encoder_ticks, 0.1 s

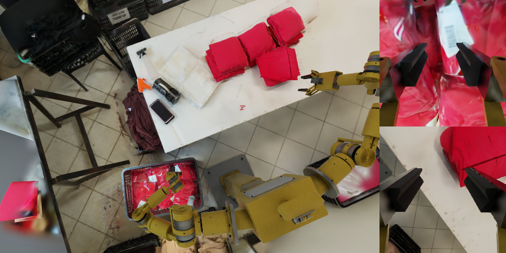R joints 19 36 38 -91 88 128 -7, 447 -422 250, 34 8 -94, 80 -54 25, 58. L joints 75 42 -30 -113 -36 80 -52, 255 451 -303, 1 1 -100, -35 -94 -1, 39. Camera 281 304 1378, 16 -6 -99, -38 -93 -1
2267,2461,2475,1011,3052,3500,1968,58,2898,2529,1702,763,1640,2961,1455,39

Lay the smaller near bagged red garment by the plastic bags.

2267,2461,2475,1011,3052,3500,1968,60,2923,2555,1689,799,1661,2948,1469,39
